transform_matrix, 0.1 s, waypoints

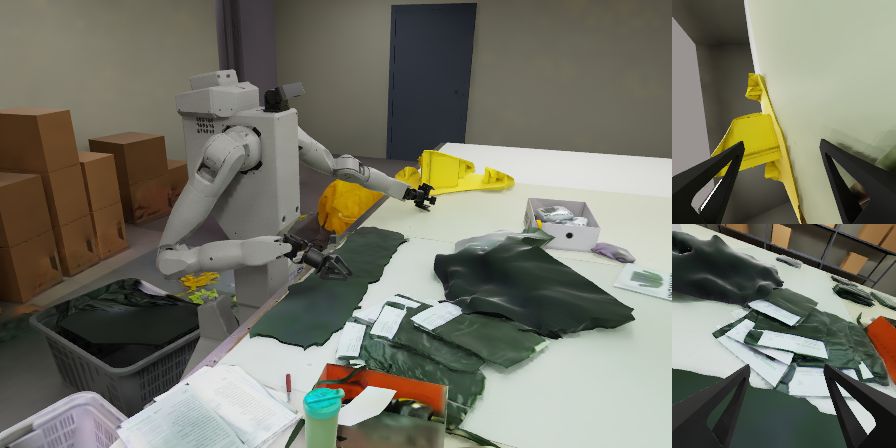R 442 -228 154, 93 4 -36, 14 -96 25, 89. L 499 1034 61, 51 81 -30, -21 -23 -95, 89. Camera 928 -1651 881, -32 88 -34, 94 34 0
right matrix: 0.339 0.139 0.930 0.442 0.280 -0.959 0.041 -0.228 0.898 0.246 -0.364 0.154; gripper: 0.089
left matrix: 0.838 -0.205 0.506 0.499 -0.543 -0.226 0.809 1.034 -0.052 -0.952 -0.300 0.061; gripper: 0.089

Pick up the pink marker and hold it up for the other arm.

left matrix: 0.836 -0.213 0.505 0.500 -0.546 -0.242 0.802 1.029 -0.048 -0.947 -0.319 0.050; gripper: 0.090
